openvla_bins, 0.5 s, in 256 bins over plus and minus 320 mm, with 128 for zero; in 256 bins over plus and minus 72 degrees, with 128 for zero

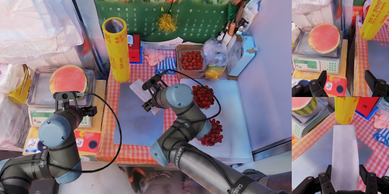R 27 12 928, -27 4 96, 77 -60 23, 65. L -267 46 840, -7 -17 98, 100 -8 6, 84. Camera 1147, 3 -43 -90

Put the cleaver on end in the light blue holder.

171 89 112 108 155 91 71 128 128 128 128 128 128 247
